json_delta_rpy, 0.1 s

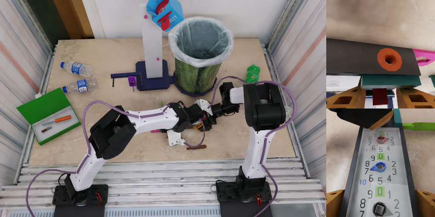R 308 -144 23, -8 85 -52, 100 9 0, 68. L 292 -16 41, 49 25 -84, -39 92 5, 27. Camera -168 -5 967, 49 0 -87, -2 -100 -1

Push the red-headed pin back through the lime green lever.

{"right": {"grip": 0.29}, "left": {"position": {"x": -1.8, "y": -0.2, "z": 7.1}, "rotation": {"roll": -1.8, "pitch": 1.2, "yaw": 1.1}}}
